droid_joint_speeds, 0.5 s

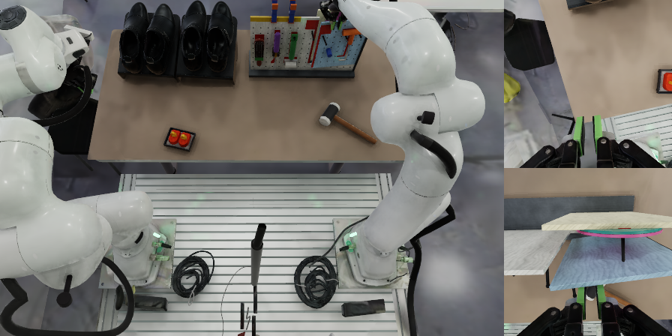R joints 35 12 -24 -87 5 99 14, 611 -263 280, 0 0 -100, 0 -100 0, 10. L joints 9 -39 6 -142 0 113 26, 382 505 262, 18 -3 -98, -17 -98 -1, 10. Camera -262 12 1175, 39 0 -92, 0 -100 0

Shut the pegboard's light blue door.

[-0.04, 0.11, 0.00, 0.14, 0.05, -0.04, -0.01, 0.87, 0.00, 0.00, 0.00, 0.00, 0.00, 0.00, 0.00, 0.88]
